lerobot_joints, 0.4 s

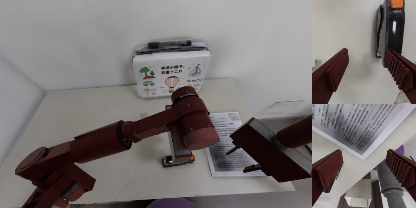R joints 149 -69 -120 -93 69 128 104, 407 -196 99, -10 21 -97, -79 -62 -6, 62. L joints 18 96 -20 -78 -67 107 4, 461 31 97, 0 1 -100, -99 -15 0, 49. Camera 312 69 588, 57 6 -82, 3 -100 -5
{"right_j1.pos": 148.7, "right_j2.pos": -69.2, "right_j3.pos": -120.1, "right_j4.pos": -93.4, "right_j5.pos": 69.0, "right_j6.pos": 127.6, "right_j7.pos": 103.7, "right_grip.pos": 68, "left_j1.pos": 18.1, "left_j2.pos": 96.2, "left_j3.pos": -20.0, "left_j4.pos": -78.0, "left_j5.pos": -66.8, "left_j6.pos": 107.1, "left_j7.pos": 3.9, "left_grip.pos": 54}

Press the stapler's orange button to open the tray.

{"right_j1.pos": 148.5, "right_j2.pos": -80.0, "right_j3.pos": -119.6, "right_j4.pos": -88.9, "right_j5.pos": 63.1, "right_j6.pos": 122.4, "right_j7.pos": 127.4, "right_grip.pos": 55, "left_j1.pos": 15.7, "left_j2.pos": 90.8, "left_j3.pos": -19.1, "left_j4.pos": -66.2, "left_j5.pos": -67.1, "left_j6.pos": 100.5, "left_j7.pos": 28.9, "left_grip.pos": 41}
